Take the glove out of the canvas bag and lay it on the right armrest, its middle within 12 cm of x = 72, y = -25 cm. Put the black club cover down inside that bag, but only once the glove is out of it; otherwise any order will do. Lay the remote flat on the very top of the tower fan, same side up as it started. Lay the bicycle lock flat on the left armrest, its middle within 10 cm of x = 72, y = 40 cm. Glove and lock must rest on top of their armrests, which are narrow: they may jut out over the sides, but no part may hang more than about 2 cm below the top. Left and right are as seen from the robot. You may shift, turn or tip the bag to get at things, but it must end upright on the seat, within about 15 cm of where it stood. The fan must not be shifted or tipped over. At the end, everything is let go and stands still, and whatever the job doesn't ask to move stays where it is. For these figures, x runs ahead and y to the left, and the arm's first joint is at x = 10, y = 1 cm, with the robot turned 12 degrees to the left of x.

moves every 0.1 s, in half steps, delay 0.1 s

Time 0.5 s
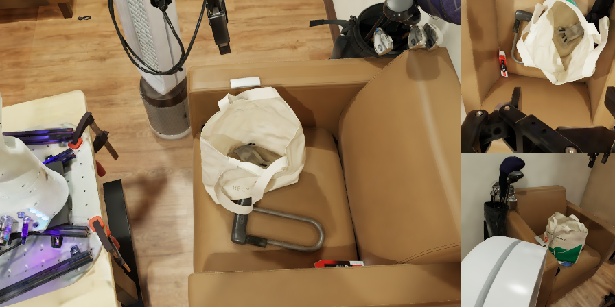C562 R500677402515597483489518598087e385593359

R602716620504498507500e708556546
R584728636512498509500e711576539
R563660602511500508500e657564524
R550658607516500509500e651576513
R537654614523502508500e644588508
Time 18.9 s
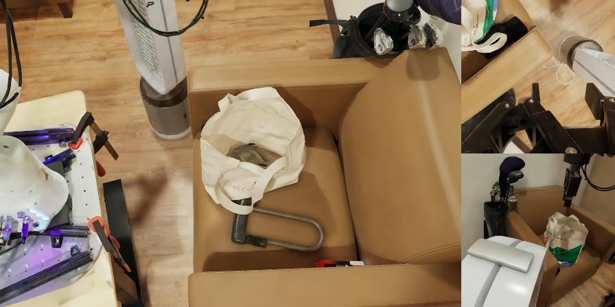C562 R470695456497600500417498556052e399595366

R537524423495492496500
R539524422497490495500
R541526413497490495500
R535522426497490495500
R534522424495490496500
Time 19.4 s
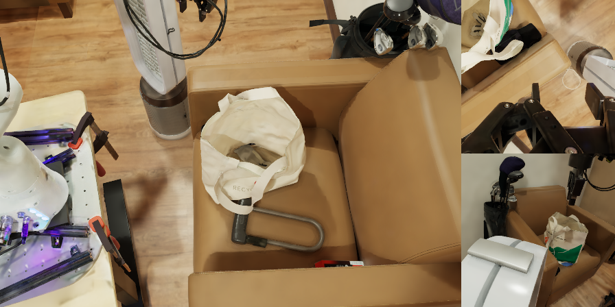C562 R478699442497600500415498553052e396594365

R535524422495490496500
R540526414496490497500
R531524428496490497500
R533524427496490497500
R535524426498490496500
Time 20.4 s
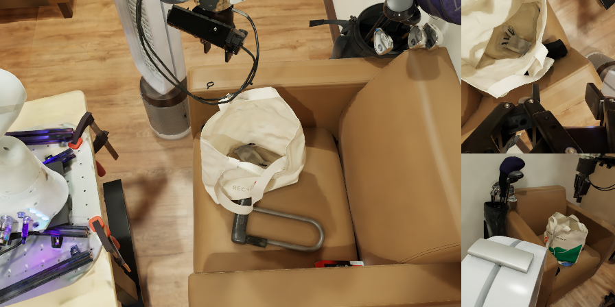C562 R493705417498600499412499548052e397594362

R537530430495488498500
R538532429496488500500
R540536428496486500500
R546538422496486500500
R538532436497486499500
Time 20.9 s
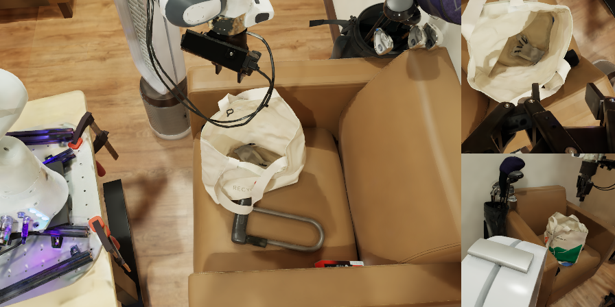C562 R499708405499600498411500545052e400595359

R540536435497486499500
R541536434497486499500
R545538425496484500500
R540534439497486499500
R540536439498486501500
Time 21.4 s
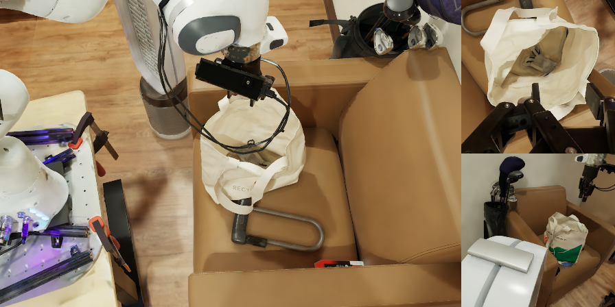C562 R506714392499600497409500542052e405596354

R542540436498484501500
R546544429497484499500
R539540442497486499500
R539546442498486501500
R538550440498484501500
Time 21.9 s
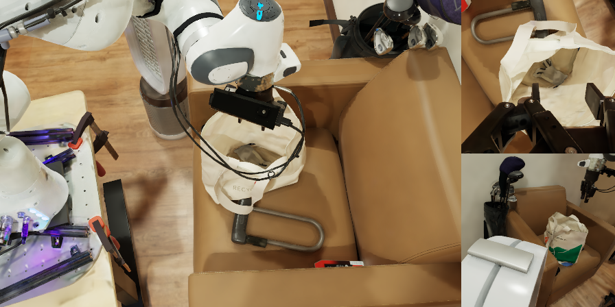C562 R512720378499600497407500537052e412599348

R540554432498484501500
R535548444498486501500
R531554444500486500509
R528562443500486500509
R525570438497486499506
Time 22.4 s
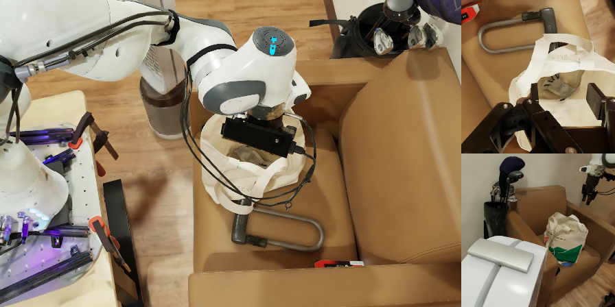C562 R517728366498600496406500533061e418602342

R523560451497486499500
R516568455500486500508
R511574458500486500508
R506584453499486498506
R505574463497486499500
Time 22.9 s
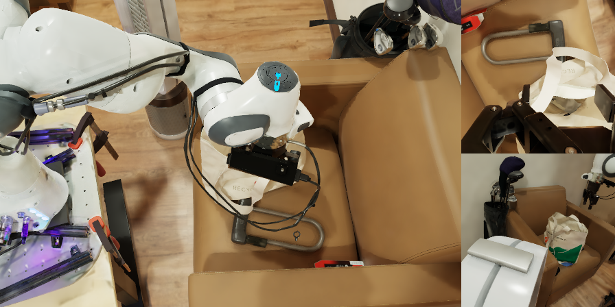C562 R518739356498600496405500530069e423607337

R495580471498486501507
R488586474500484500507
R485592472499484498505
R484580479499486498500
R481584483499486498508
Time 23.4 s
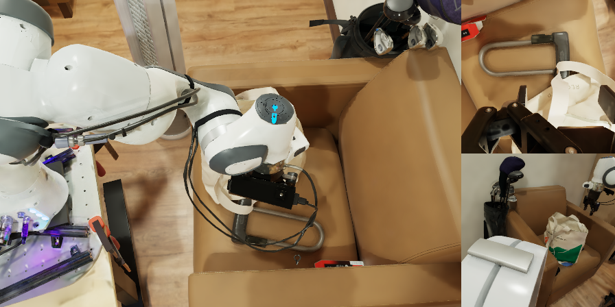C562 R517751349498600496404500527077e428612332

R479588486497486499508
R479596486497484499506
R480584493498488501500
R481588499500490500500
R482592501502492499500
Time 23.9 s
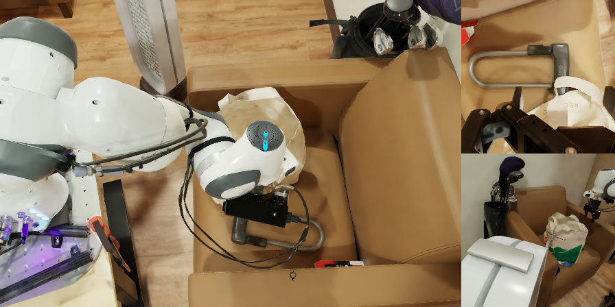C562 R513766344498600496402499522084e434619328

R484600500503492496500
R488586502503492496500
R487590505504494498500
R489594508504494498500
R491600509505494497500
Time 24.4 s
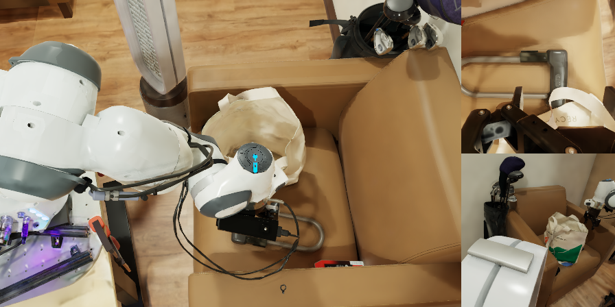C562 R509779342498600498402499520084e439626325

R495588512505494497500
R496584514505496497500
R497574515503496496500
R500566516503496496500
R499558519501494497500
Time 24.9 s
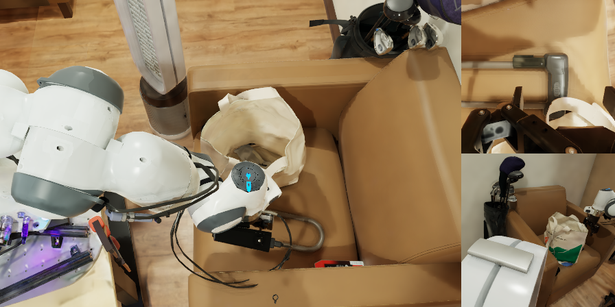C562 R507793342499600502402499521084e444635322

R501550518501494497500
R501544515501494497500
R501540515501494497500
R499538514501494497500
R499536514501494497500
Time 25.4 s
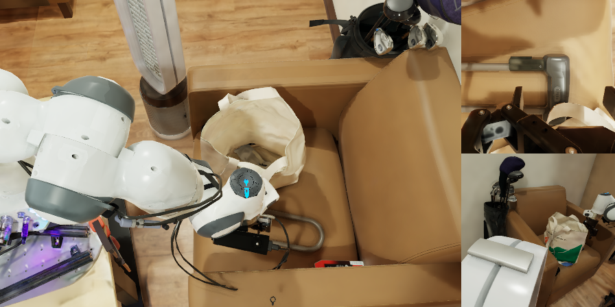C562 R506799343499600503402499521084e446640322

R499536514501494497500
R500530516
R501526515
R501520515
R501516515
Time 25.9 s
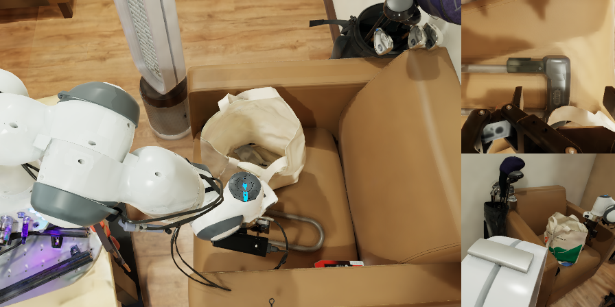C562 R506802343499600504402499520084e447642322

R501516515
R501516513
R500514512
R500510509
R500506504
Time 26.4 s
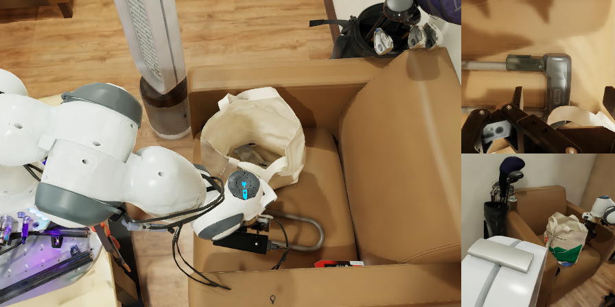C562 R506804345500600503402499518084e448644322

hold
hold
R501496497
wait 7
R498522517508502498500
R498546538517502498500
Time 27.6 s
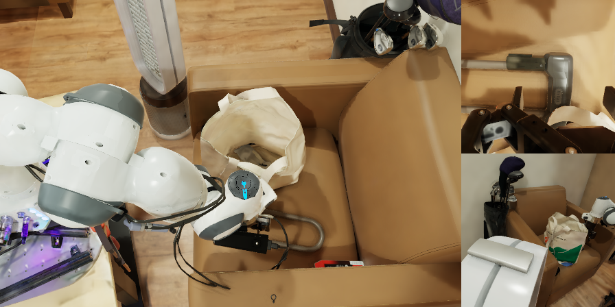C562 R506804345501600503402500518084e449646322

R498568554525502495500
R500568550525502495500
R505578547525500495500
R510578543522500495500
R513574541521500493500
